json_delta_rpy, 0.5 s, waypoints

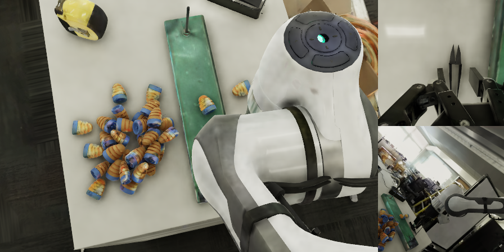R 620 15 21, -1 0 -100, -10 100 0, 39. Camera 462 148 700, 26 -2 -97, -8 -100 0

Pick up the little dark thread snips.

{"arm": {"position": {"x": -4.8, "y": -1.7, "z": -10.1}, "rotation": {"roll": -0.3, "pitch": -0.2, "yaw": 1.1}}}
